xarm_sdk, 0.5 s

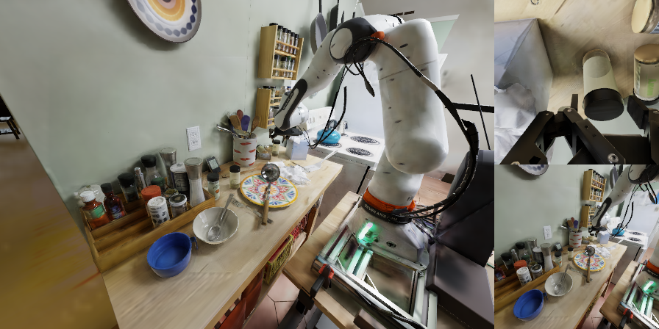R 618 -248 108, 33 -30 -90, 69 72 1, 63. Camera 7 633 457, 63 -63 -45, -69 -73 5
arm.set_servo_cartesian([618.4, -248.4, 108.1, 179.4, 26.5, 136.2])
arm.set_gripper_position(606)

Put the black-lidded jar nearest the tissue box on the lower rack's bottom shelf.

arm.set_servo_cartesian([628.2, -253.1, 104.4, 179.8, 27.3, 136.4])
arm.set_gripper_position(602)
